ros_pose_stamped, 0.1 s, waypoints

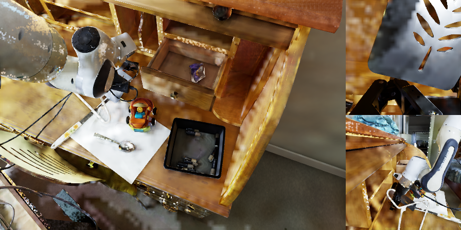R 686 181 12, 41 25 -88, -46 89 4, 54. Camera 373 -328 700, 35 30 -89, 64 -76 -1
pose: {position: {x: 0.6855, y: 0.1807, z: 0.0120}, orientation: {x: -0.224, y: 0.943, z: 0.075, w: 0.234}}
gripper: {position: 0.0537}

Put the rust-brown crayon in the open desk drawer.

pose: {position: {x: 0.6886, y: 0.1825, z: 0.0052}, orientation: {x: -0.224, y: 0.940, z: 0.078, w: 0.245}}
gripper: {position: 0.0535}
